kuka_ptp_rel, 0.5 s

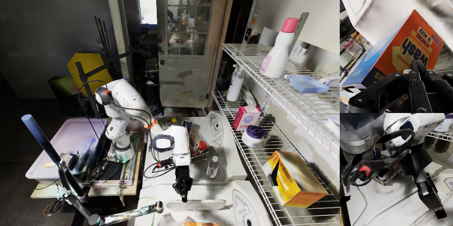R joints -13 0 -34 -121 -54 146 39, 413 -519 235, 4 -70 -72, 72 52 -46, 0. Camera 333 -837 1004, 3 78 -63, 100 -4 0

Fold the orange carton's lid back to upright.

PTP_REL {A1 1.17, A2 -0.54, A3 0.87, A4 1.51, A5 -9.48, A6 -5.52, A7 26.78}
GRIP(0.0)
